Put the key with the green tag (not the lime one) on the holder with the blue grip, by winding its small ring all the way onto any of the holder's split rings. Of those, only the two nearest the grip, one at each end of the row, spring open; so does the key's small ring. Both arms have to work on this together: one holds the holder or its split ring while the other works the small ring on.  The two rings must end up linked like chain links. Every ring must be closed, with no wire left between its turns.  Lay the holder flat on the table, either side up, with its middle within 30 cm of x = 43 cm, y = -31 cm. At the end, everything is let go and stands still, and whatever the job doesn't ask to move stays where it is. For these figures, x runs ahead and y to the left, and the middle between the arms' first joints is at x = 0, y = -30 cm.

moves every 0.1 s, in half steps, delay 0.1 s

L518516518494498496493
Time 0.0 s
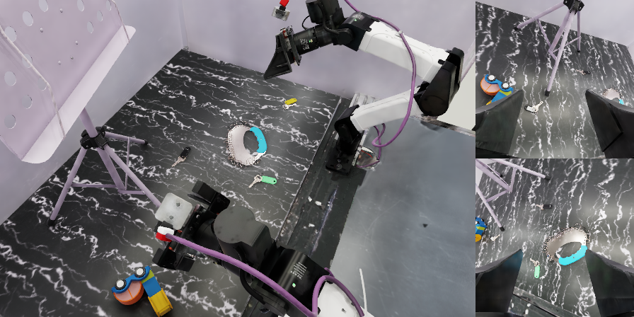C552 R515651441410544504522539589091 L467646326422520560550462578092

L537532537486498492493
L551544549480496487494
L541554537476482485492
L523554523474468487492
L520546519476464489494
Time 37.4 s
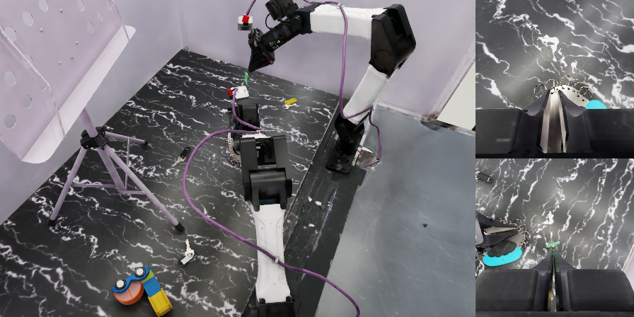C552 R503672471422563502502499600002 L494710448478542588597499524014

L498508516506500502500
L498504514506500502500
L498498514
L498494514506500502500
L498494512
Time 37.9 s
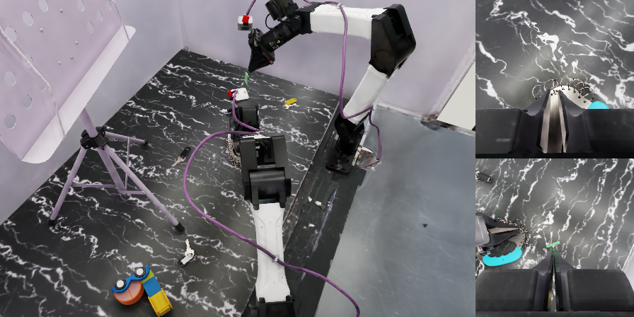C552 R503672471422563502502499600002 L494712448478542588597500524014

L498496512
L498498508
L500500506
hold
hold
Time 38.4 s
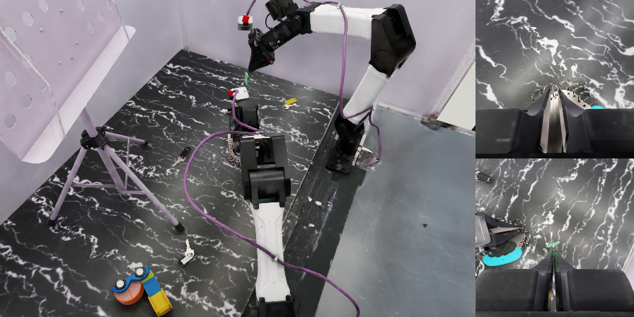C552 R503672471422563502502499600002 L493711450478540589597500524014

hold
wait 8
L500500500500500500494
L500500500500500500494
hold
hold
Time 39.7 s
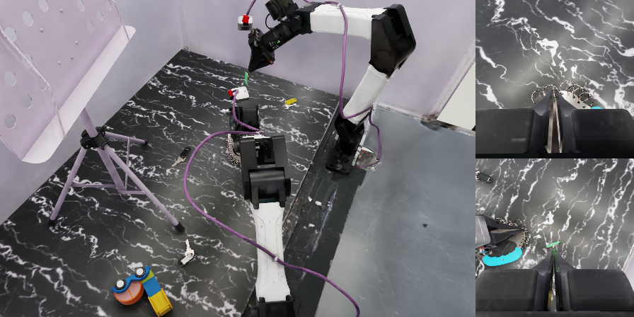C552 R503672471422563502502499600002 L493711450478539589597500524005

hold
hold
L500500500500500500496
L500500498
hold
hold
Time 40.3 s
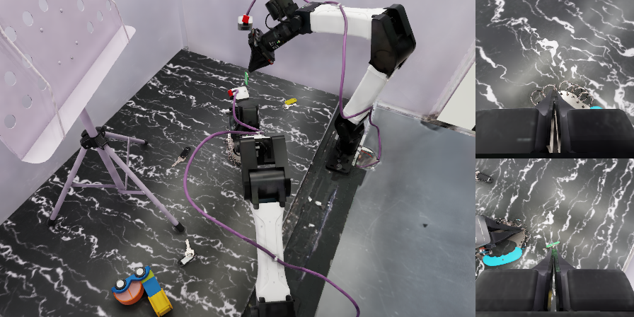C552 R503672471422563502502499600002 L493711450478539589597500524002

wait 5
L502486494
L504472490
R501510480494504500500 L508462482500500494499
R503520460490506500500 L511452472500502490499
R505532444486508500500 L515442464502504484499
R510540432486510500500 L519434464505504478499
R508536430488510502500 L521430467509506470499
R504532434488512504500 L523432465511508466499
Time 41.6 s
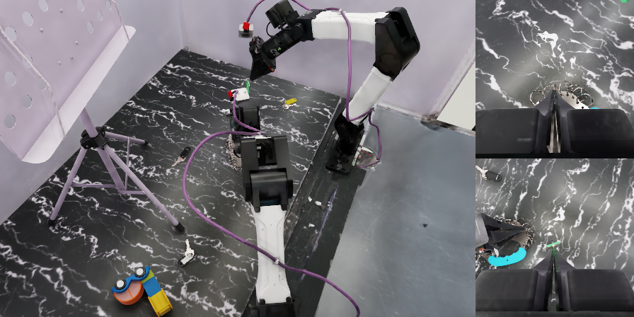C552 R505677464424564500506507600002 L495708445479542589597497524002

R504532438488512504500 L525438461511510460499
R504534440488514504500 L521442457511510458499
R503536442488514504500 L517440458511510456499
R503536442488514504500 L519438458513510454499
R501532444490514504500 L523434463515512454499
